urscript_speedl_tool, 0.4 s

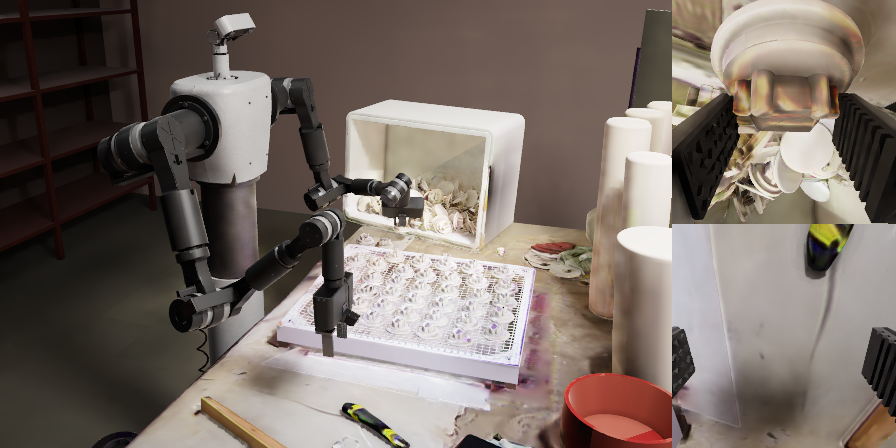R -2 763 1327, 2 100 -2, -34 -1 -94, 80. L 239 832 2309, 7 74 67, -99 0 10, 44. Camera 911, 0 34 94, 100 0 0

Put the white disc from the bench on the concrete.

speedl(in_tool([0.000, 0.000, 0.000, 0.00, 0.00, 0.00]), a=5) # right
rq_move(0) # right
speedl(in_tool([0.007, -0.011, -0.011, 0.00, 0.01, -0.03]), a=5) # left
rq_move(255) # left
